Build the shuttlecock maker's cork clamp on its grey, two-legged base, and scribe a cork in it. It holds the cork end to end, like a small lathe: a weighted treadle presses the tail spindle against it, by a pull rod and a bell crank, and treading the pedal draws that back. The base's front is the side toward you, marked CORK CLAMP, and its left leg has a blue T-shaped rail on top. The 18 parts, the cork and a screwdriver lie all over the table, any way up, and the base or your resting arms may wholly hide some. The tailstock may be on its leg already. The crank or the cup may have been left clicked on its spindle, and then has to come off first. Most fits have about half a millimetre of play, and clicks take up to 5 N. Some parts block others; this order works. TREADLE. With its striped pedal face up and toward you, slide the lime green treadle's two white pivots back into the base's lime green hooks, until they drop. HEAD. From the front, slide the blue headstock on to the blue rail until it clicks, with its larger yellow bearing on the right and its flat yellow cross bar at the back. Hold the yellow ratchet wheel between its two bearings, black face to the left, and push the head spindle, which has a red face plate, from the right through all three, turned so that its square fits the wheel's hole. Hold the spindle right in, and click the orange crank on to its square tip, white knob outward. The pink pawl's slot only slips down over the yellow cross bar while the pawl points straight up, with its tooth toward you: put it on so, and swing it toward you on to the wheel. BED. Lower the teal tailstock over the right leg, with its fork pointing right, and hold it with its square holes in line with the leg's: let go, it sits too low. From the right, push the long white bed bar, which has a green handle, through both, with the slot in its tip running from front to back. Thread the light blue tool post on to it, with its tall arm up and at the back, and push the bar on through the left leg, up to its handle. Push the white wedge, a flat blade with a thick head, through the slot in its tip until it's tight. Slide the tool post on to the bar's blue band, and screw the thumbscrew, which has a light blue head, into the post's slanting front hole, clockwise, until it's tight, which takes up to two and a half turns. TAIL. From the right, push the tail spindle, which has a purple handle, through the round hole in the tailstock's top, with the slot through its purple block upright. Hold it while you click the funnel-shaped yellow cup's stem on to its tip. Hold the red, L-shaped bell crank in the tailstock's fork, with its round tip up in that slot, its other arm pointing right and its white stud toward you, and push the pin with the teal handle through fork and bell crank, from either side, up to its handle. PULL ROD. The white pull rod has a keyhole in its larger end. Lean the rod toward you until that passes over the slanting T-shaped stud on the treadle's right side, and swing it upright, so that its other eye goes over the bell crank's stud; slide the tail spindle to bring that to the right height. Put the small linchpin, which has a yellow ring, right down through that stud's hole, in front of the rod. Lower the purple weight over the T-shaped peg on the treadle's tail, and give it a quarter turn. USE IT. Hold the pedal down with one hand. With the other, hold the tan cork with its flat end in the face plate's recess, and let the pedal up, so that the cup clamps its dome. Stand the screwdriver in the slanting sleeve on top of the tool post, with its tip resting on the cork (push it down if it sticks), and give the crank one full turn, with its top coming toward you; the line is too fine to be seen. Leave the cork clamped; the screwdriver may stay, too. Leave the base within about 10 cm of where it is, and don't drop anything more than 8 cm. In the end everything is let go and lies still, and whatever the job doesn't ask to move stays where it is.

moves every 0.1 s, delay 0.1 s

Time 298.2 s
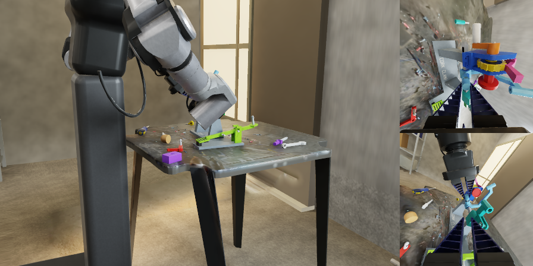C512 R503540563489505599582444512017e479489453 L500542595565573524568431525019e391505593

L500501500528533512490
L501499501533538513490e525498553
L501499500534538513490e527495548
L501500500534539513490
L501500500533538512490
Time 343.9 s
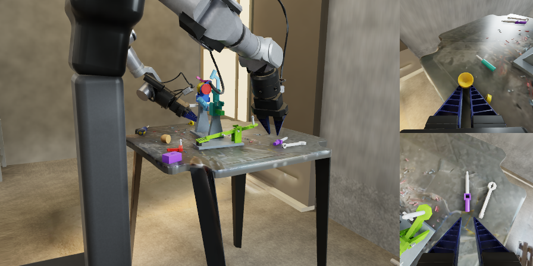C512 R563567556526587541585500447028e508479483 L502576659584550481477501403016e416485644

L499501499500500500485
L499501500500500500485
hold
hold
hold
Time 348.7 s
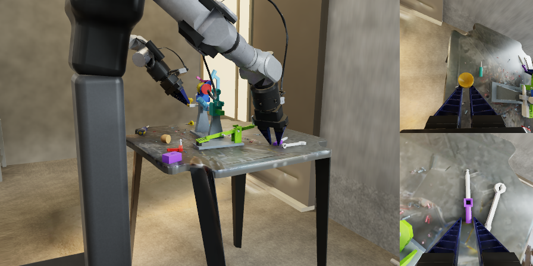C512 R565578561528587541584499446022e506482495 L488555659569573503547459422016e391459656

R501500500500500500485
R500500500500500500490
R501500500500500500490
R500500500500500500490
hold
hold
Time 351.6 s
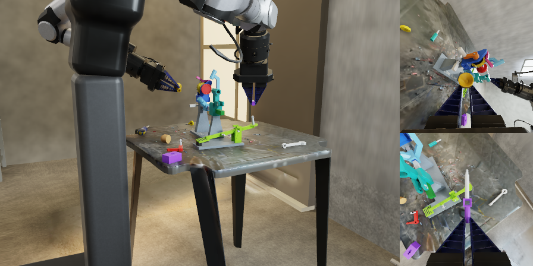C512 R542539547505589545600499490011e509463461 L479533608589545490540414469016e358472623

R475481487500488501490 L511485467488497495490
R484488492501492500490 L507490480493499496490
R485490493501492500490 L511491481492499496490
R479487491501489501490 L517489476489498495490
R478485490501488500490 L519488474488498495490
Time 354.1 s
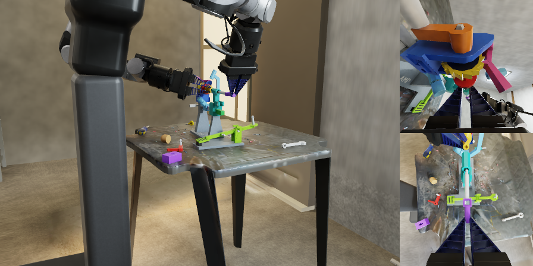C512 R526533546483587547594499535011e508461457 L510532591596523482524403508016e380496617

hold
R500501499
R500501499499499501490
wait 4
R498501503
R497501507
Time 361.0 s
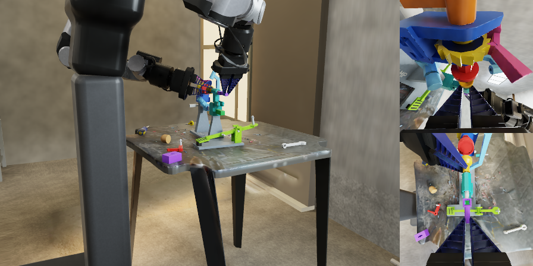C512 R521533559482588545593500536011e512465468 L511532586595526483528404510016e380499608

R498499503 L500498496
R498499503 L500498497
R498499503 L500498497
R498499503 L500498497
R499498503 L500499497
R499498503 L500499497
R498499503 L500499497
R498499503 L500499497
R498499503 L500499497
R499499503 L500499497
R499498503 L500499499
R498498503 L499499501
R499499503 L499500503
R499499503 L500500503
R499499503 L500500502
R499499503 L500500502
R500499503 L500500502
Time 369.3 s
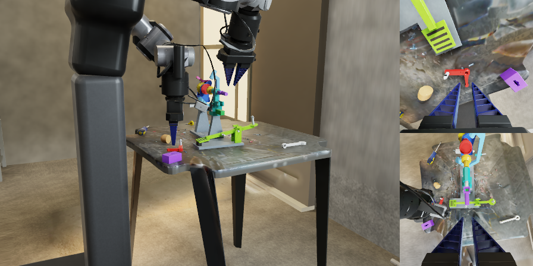C512 R524525550482588545594501535020e511459461 L478573544502600500501500400028e457488603

L499507499
L499506499
L499504500e503497500
L499504499e503497500
L501505500
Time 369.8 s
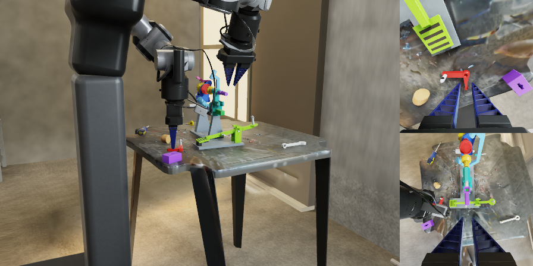C512 R524525550482588545594501535020e511459461 L478576543502600499501499400028e457488602

L500505500
L499502500
hold
L499501499499501500472
L499501499500500500472
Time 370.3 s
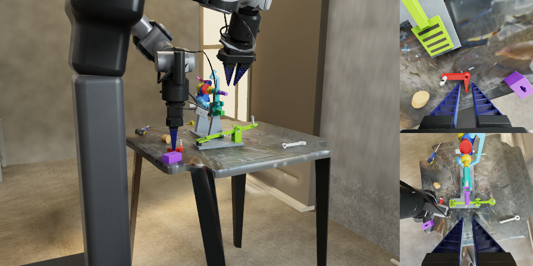C512 R524525550482588545594501535020e511459461 L478577544502600499501499400021e457488602

L499500500500500500486
L499500499500500500493
L500500500500500500493
L500500499500500500493
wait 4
R499500499497506503500 L500489500
R497500499493512507500 L500477500
R497500500493513507500 L500468503498503499493
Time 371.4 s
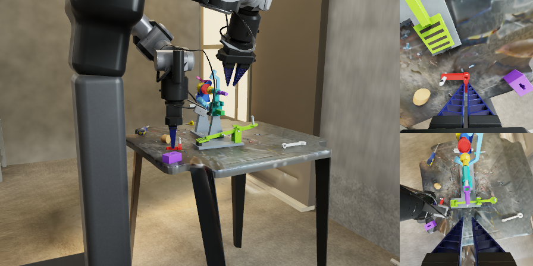C512 R524525550481588543595506529020e512459462 L477575544502600500501500400008e458488603

R498499500493512506500 L498465507498505499493
R498500500495509505500 L498471507499504499493
R498499501496508504500 L498471506498506498493
R497500499494510504500 L496469511497509498493
R497499500494510504500 L497466512497510497493
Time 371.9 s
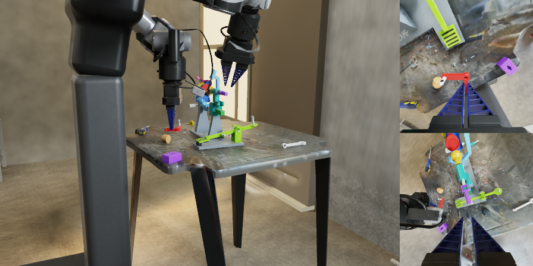C512 R522525549480591537598519508020e514459466 L476559548503600497492497400008e460482611

R499499500497505503500 L498478507498506498493
R499500499496507503500 L498477507497509498493e507481516
R497500499494511504500 L497470511497514497493e507475523
R497500500495509504500 L501474510498512496493
R496500499494510504500 L499475507497512496493
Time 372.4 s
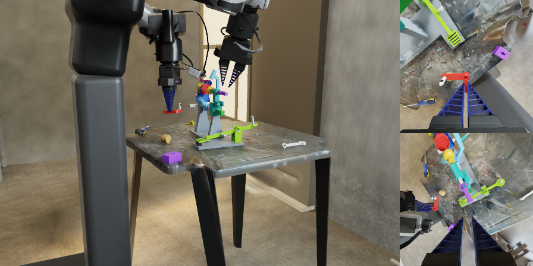C512 R520525549478592532596526490020e515458469 L475546553506599492474493404008e462473622

R495500499492514505500 L498472509496516495493
R494500499491515505500 L500471509496518493493
R494501498491515505500 L500474508496517493493
R493501499491515505500 L500478506496517493493
R493500499491516505500 L501481505497517493493
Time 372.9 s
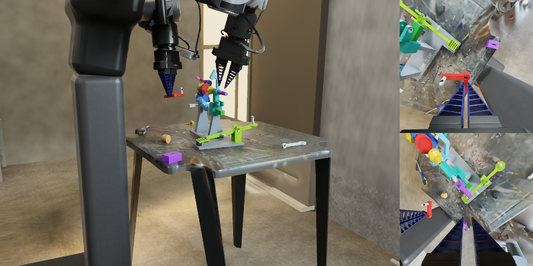C512 R517526548477594524588531465020e516458473 L474534557512598484449492414008e461466631

R493500499491515504500 L502483504497517493493
R494501498491515504500 L503485504497517493493
R493501498491515504500 L502488503498517492493
R493501498490516503500 L502489502498517491493
R493501498490516503500 L503491501498517491493
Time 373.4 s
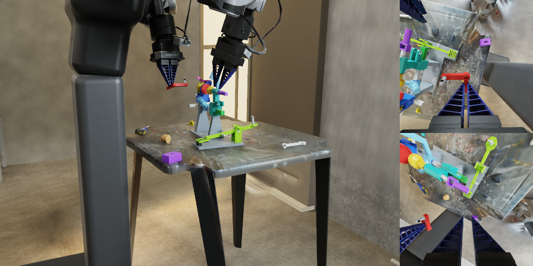C512 R513527546474595515571530436020e517459477 L475526560517595474424496435008e457459640

R493501498491516503500 L504494501498516492493
R493501498491515502500 L503497500498516491493
R493502498490515502500 L503498500499516491493
R493502498490516502500e504492508 L502501498499515491493
R493502498490516501500e504491507 L505502497499515490493e487504508
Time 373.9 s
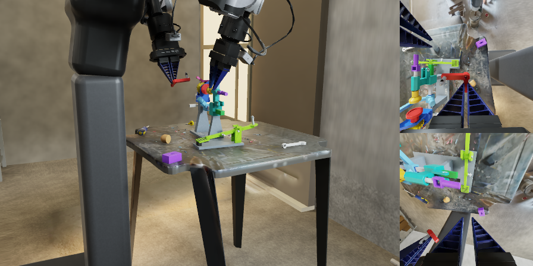C512 R508528545471596505544518412020e518459481 L478524559524590464407511464008e450455647

R495502498490515500500 L503506497500516491493
R493502498490515501500 L504508496499515490493
R493502498490516500500 L505512495500514490493
R493502498490516500500 L504515494500514490493
R493502498490515499500e503492506 L506519491500515489493
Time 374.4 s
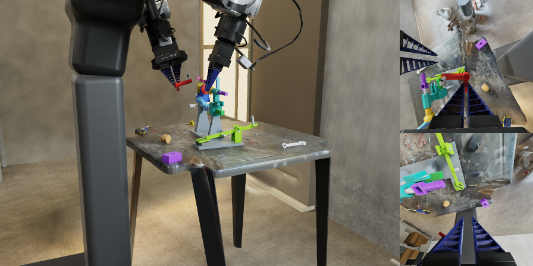C512 R504529544470595496515500401020e519457485 L481527557530584455405530492008e445458649

R493503497490515499500e503491507 L506523490500514489493
R495503497491514499500 L506528487500513490493
R494503498491514499500 L506532487501511491493
R496502499494510499500 L505524491501507494493
R497502499495507499500 L504522491501506496493
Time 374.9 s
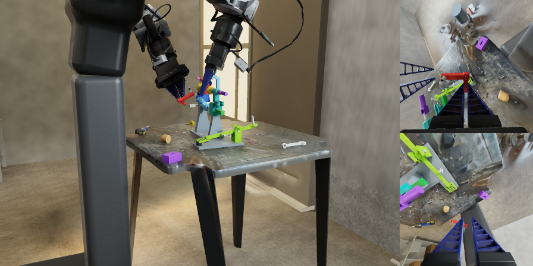C512 R500531542468594487488483402020e520456488 L484540551534578448413548514008e443467647

R497502499495507499500e502492505 L506522490500506495493
R497502500496506499500e503491504 L503523491500504496493e494520491
R500501499497505498500 L503519494501503497493e494517492
R500501499497505499500 L503513494500502498493
R500500500498503499500 L504509496500502498493
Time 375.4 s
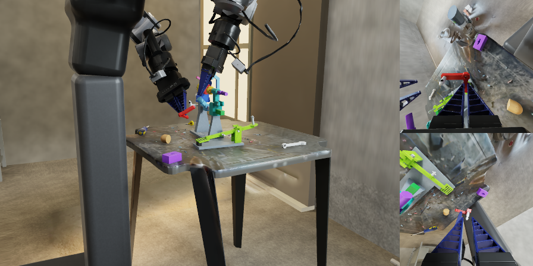C512 R498532542468593484477476406020e520454490 L486550546535576445419554522008e442474643

R498502500495507499500 L501505498
R496504499493511498500
R496504498494509498500
R498503499495507498500e501494505
R498503499495507498500e502494505
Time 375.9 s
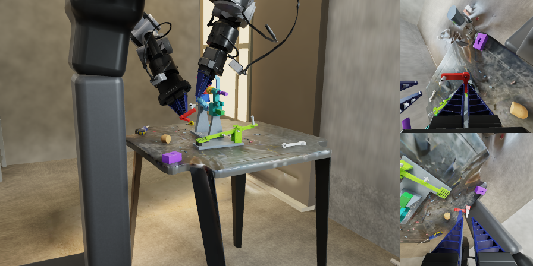C512 R497533541467592479464468413020e520455492 L487551545535576445419555523008e442476642

R499504499495507498500
R498504499495507498500
R499503500497505499500
hold
hold
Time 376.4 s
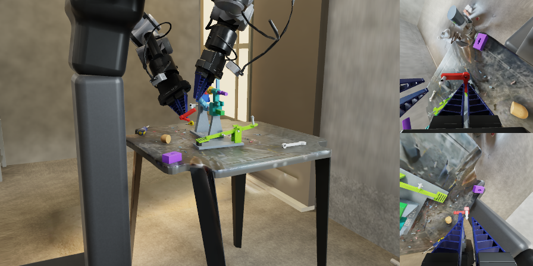C512 R496535540467591476454462419020e520454494 L487551545535575445420555523008e442476642

hold
hold
R498506499
R496513497501501499500
R494516496
R495513496
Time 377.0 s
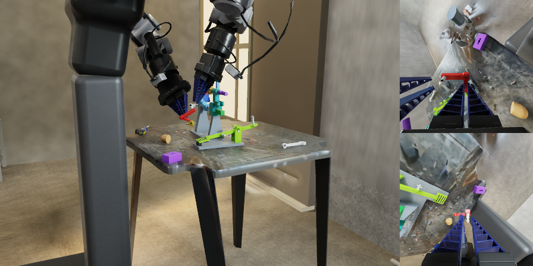C512 R495538540468592477453463420020e520455493 L487551545535575445420555523008e442476642

R496510498
R496508498
R497507498
R498506498
R498506499
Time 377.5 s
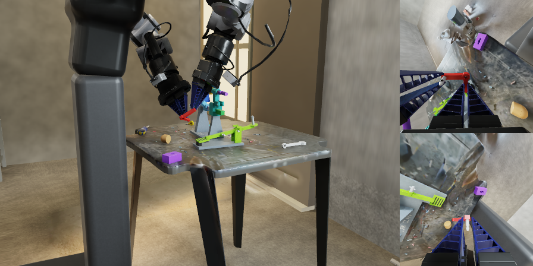C512 R493543539468592477453463420020e519458492 L487551545535575445420555523008e442476642

R498503500
R498503500
R499505499
R498504499
hold
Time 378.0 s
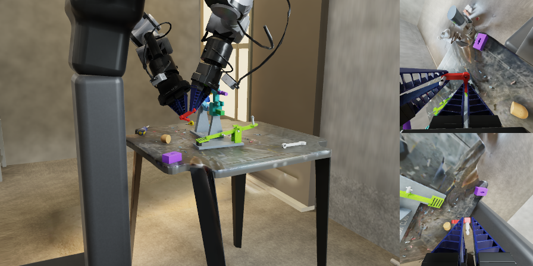C512 R492545538468592477453463420020e519459492 L487551545535575445420555523008e442476642

hold
R500500500500500500480
R500500500500500500480
R500500500500500500490
R500500500500500500490
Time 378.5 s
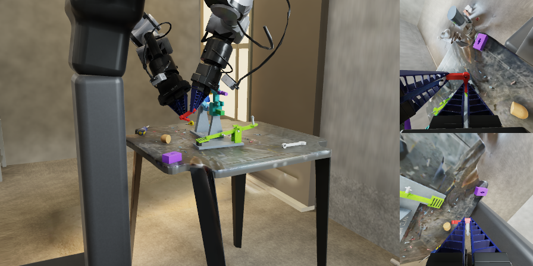C512 R492545538468592477453463420012e519459492 L487551545535575445420555523008e442476642

R500500500500500500490
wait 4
L500500500500500500514
L500500500500500500510
L500500500500500500507
hold
hold
hold
L496491507
L492483513
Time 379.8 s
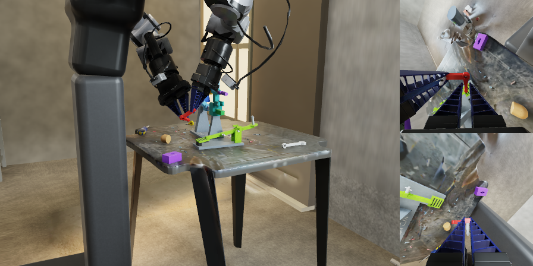C512 R492545538468592477453463420012e519459492 L487551546535576445420555523017e441475643

L489477519500498501500
L488476522499497502500
L492482515
L493485518499497503500
L490484525499495505500
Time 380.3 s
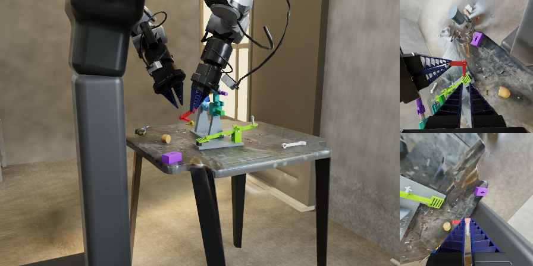C512 R492545538468592477453463420012e519459492 L481542556535576446417552520017e436466651

L491483531499493505500
L494488517499496503500
R502501500505501498490 L496490519499495504505
R504501501510501497490 L494488527499493506505
R503500500511500496490 L495486533499491507500
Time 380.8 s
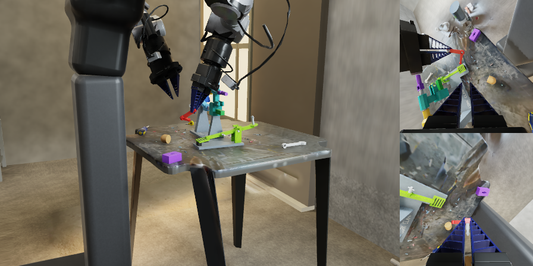C512 R493546538469593482452468419012e519459489 L477536569533579448411544510020e428453658

R501499500507500497490 L496490519499495504500
R503499500508500497490 L498493521500494504500
R507500501512500495490 L496492528499491508500
R506500499511500496490 L499491531499491507500
R506500500512500496490 L501492532500490507500e481480502
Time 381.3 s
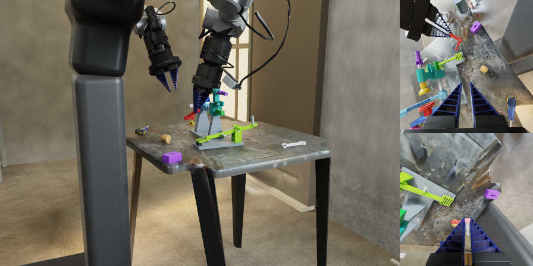C512 R496546538477597499449487415012e518456476 L475531582530582452406533496021e420440661

R510500501514501494490 L500494535500488508500e481482501
R507500499511501495490 L502495528500490506500
R507500499512500495490 L503496528500489506506
R510500500515500493490 L502496533499486509506
R507501498509501495490 L503497527500490506500
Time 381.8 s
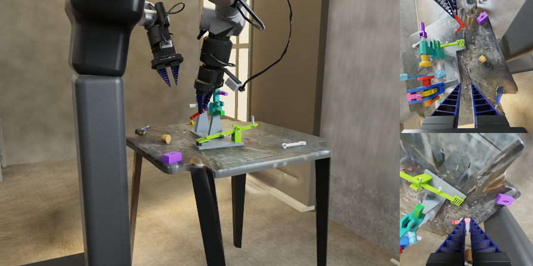C512 R500546539486597519449509415012e514454463 L475529596528585456404521480024e414432662

R506500500510500495490 L505498526501490506500
R512499502516500493490 L504499531500486509500
R507501497509501496490 L506498523501491504500
R507501498509501495490 L506499523501490504500
R512499502515501492490 L505500528500486508500
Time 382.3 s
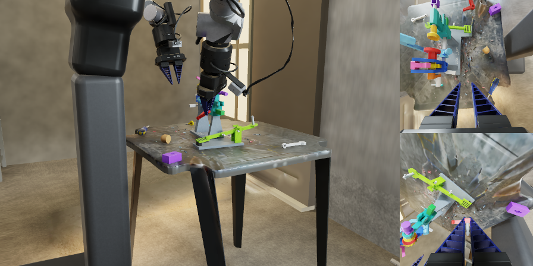C512 R505547539497591541450535420012e506452450 L476528611524589462409507459027e411428661

R514502497516502492490 L508501535501483509505
R514501499516501491490 L510502533501483508505
R516502498516502491490e479509482 L510503531501483508505
R515502498516502491490 L511504530501483508500
R516503498515503490490 L512505528501483508500
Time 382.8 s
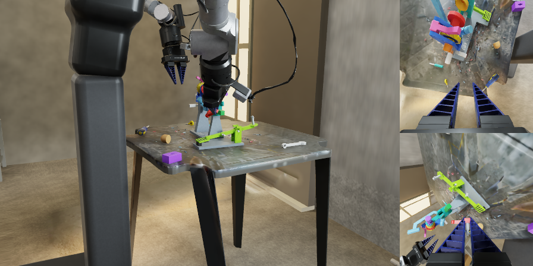C512 R512546540512573567457565437012e497453441 L479530627519593470425494434032e413428661

R515502499515503490490 L512506527501483507500
R515502500516503491490 L512507525501483507500e511511500
R515503499515502490490 L511508524502483507500e512513500
R514503499515503490490 L513509522502482506500
R513503499515503490490 L513511521502482506500
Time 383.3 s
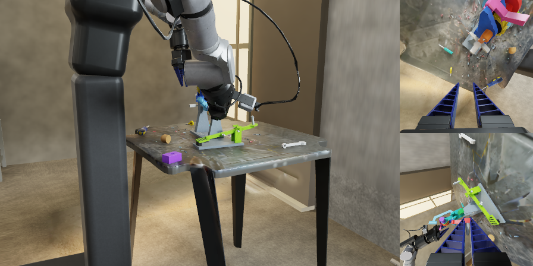C512 R520546541526547584470587461012e489464439 L484534639514596478451487414033e420433661

R513503501515503490490 L513512520502483506500
R513503501515503490490 L514512519503483506500
R511504502514504489490 L515514516503482506500
R510504503514504489490 L515515513503482505500
R507502506515504490490 L515517510503482505500
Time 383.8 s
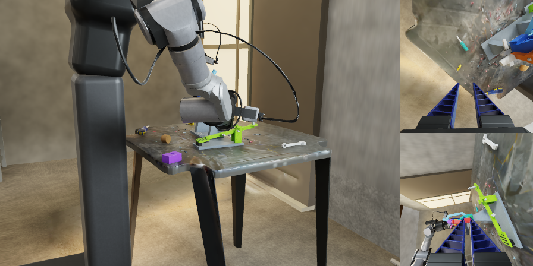C512 R525546543537515592487599490012e483480446 L491541648509599486483487402033e431439659

R506502509514504489490 L516518508503482505500
R503503505508503493490 L518521504504482504500
R504503500 L518522502504482504500
R503500498 L519524493504484504500
R501499500 L518524491504485503500
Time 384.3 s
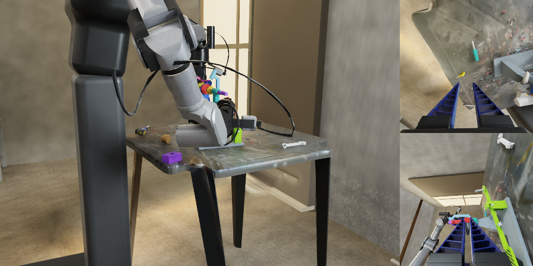C512 R526547546542496591497600506012e479491458 L499552649504600494517493402033e443447653

L513518491502490502500e516519486
L509514493502492501500e510516489
L508513489501493501500
L507511488501496501500
L506509492501496500500
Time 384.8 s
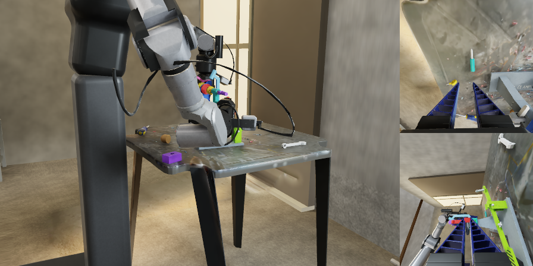C512 R527547546542496591498600506012e479491458 L505561644501600498533498406033e452455646

L505507494501497500500
L504506495
L503505496500498500500
L502504497
L502504497501498500500
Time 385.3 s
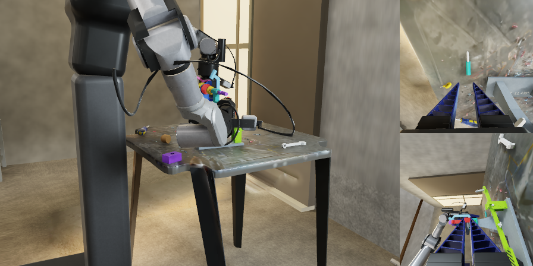C512 R527547546542495591498600506012e479491458 L507564641501600499538499407033e454458642

L503504497
L503503497500498500500
L503502498
L501501498
hold
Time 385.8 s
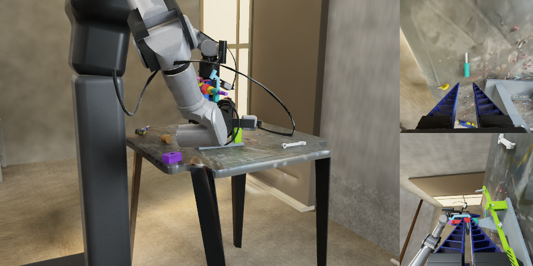C512 R527547546542495591498600506012e479491458 L508566640501600500540500408033e456459641

hold
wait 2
L501507500
L501514500500500501500
L500517500
L500514501
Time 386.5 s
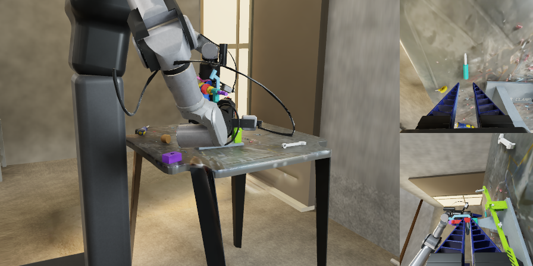C512 R527547546542495591498600506012e479491458 L508569639500600500540500408033e457462638

L500510501
L501508500
L501507500
L500506500
L500506499
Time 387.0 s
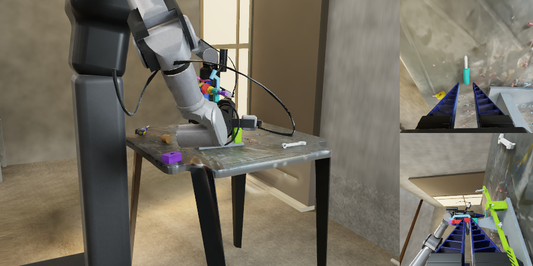C512 R527547546542495591498600506012e479491458 L508574640500600500540500408033e458466635

L501504499
L501504499
L501504500
L500504499
hold
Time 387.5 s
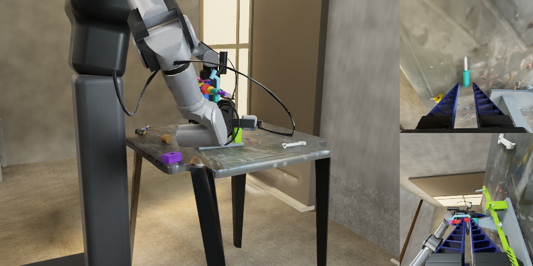C512 R527547546542495591498600506012e479491458 L508577639500600500540500408033e458468633

hold
L501500500500500500467
L501500500500500500467
L500500500500500500481
L500500499500500501489
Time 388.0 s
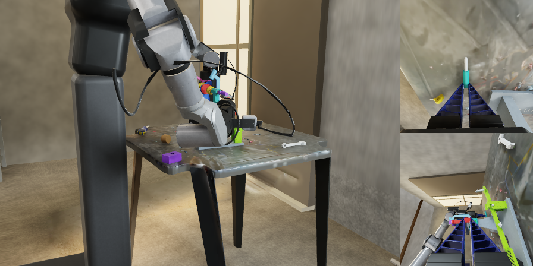C512 R527547546542495591498600506012e479491458 L508577639500600500540500408012e458468633

L500500500500500501489
L500500500500500500489
hold
hold
hold
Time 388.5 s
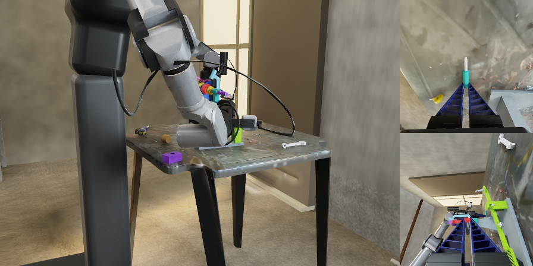C512 R527547546542495591498600506012e479491458 L508577639499600500540500408012e459468632

hold
hold
hold
L500489500
L500477500
L497471511
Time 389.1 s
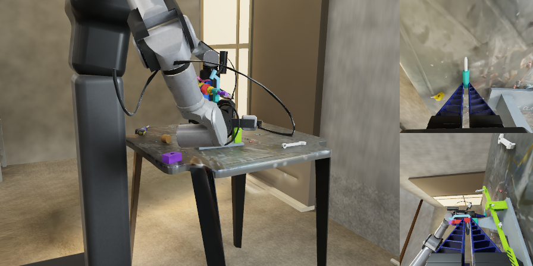C512 R527547546542495591498600506012e479491458 L507574640499600500541501409012e457466635

L491474519
L482481524
L479485521
L477488521
L485493513
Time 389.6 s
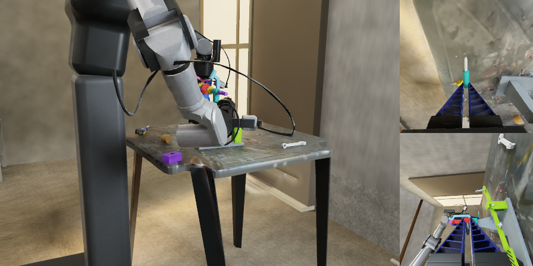C512 R527547546542495591498600506012e479491458 L500564651499600501540501409012e449456647

L481494505
L472493503499501499490
L464492506e466489520
L478495500e479496511
L481497492499501500490
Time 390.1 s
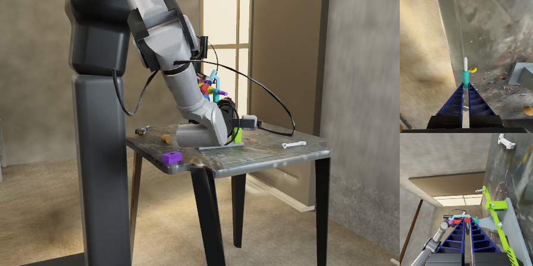C512 R527547546542495591498600506012e479491458 L487560655499600501540501408012e437451655

L474496487
L465497486
L478499488
L481500484499502500490
L478500479
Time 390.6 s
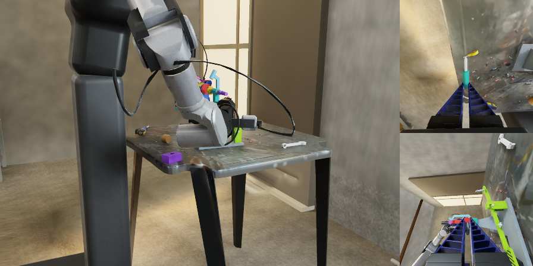C512 R527547546542495591498600506012e479491458 L475559650499600500539501408012e428447659

L471501474
L482501482
L484502479
L483503474
L478504467e490508501
